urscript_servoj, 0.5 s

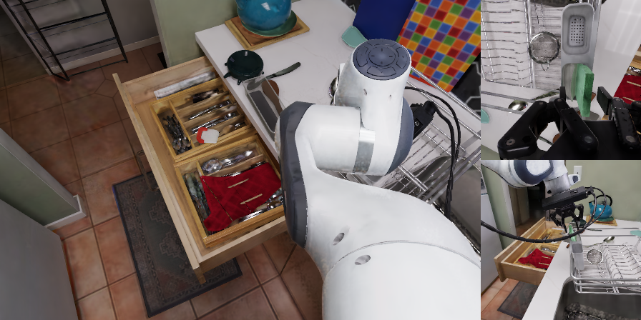R joints 0 -10 -16 -126 -10 137 -50, 560 -186 419, 30 -19 -93, -58 74 -34, 49. Camera 138 52 999, 53 1 -85, 0 -100 0
servoj([-0.0042, -0.1740, -0.2873, -2.1906, -0.1783, 2.3848, -0.8704])
rq_move(114)

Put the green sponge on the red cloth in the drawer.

servoj([-0.0060, -0.1551, -0.2901, -2.2192, -0.1791, 2.4396, -0.8610])
rq_move(230)
